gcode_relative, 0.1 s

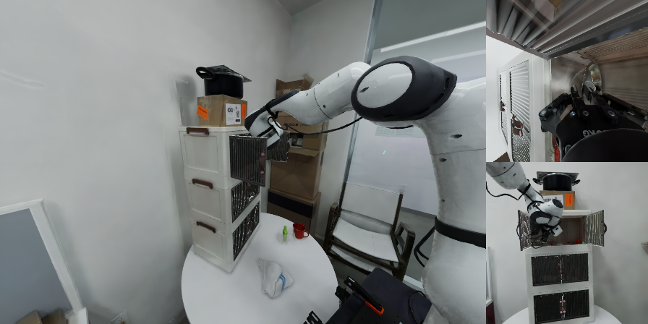R 760 115 610, 47 64 -61, 55 33 77, 24. Camera 71 404 831, 84 -48 -26, -50 -87 -2

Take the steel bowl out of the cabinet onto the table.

G91 G1 X0.0 Y0.0 Z0.0 A0.0 B0.0 C0.0 S24.0
